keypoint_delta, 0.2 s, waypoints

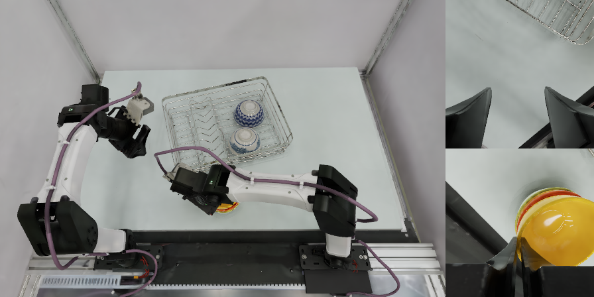R -63 842 314, -23 92 32, 57 -14 81, 5. L -280 748 466, 39 84 38, 71 -1 -70, 65. Camera 945, -3 86 51, 100 3 0

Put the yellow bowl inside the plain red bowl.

R501508503506502501501503493 L500500500504500497497500503
